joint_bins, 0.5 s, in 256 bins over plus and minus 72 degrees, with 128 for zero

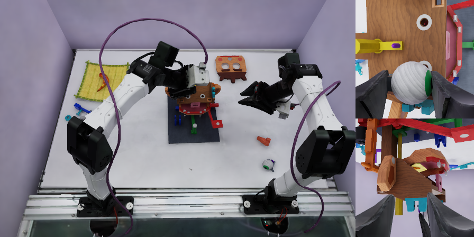R joints -3 92 85 -72 -28 109, 337 -206 203, 17 47 -87, -95 33 -1, 33. L joints -34 102 101 -46 27 52, 363 1 233, 24 -71 -66, -95 -3 -31, 43. Camera -164 54 954, 49 -2 -87, -2 -100 1

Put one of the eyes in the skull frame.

128 128 128 128 128 128 103 128 128 129 127 128 128 0
